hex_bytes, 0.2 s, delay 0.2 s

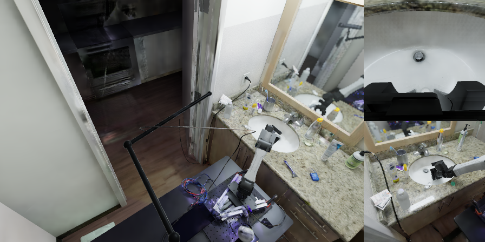R 723 1306 1011, 66 66 37, 49 1 -87, 52. Camera 1185, 0 72 70, 100 0 0

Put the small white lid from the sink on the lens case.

7DA80D8047F77EF7F64A8
